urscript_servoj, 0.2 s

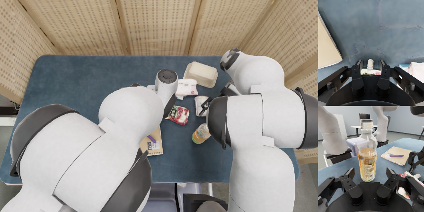R joints 14 46 -32 -101 38 68 136, 400 -236 104, -73 59 -36, 62 78 2, 84. L joints -45 30 14 -124 -15 152 -146, 486 -31 19, 1 0 -100, 99 -15 1, 46. Camera 157 -7 857, 38 0 -92, 4 -100 2
servoj([0.2486, 0.8067, -0.5633, -1.7658, 0.6568, 1.1861, 2.3706]) # right
rq_move(2) # right
servoj([-0.7910, 0.5186, 0.2453, -2.1603, -0.2544, 2.6609, -2.5537]) # left
rq_move(117) # left

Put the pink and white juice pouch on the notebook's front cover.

servoj([0.2416, 0.8136, -0.5708, -1.7243, 0.6235, 1.1386, 2.4016]) # right
rq_move(1) # right
servoj([-0.7898, 0.5162, 0.2458, -2.1627, -0.2582, 2.6550, -2.5508]) # left
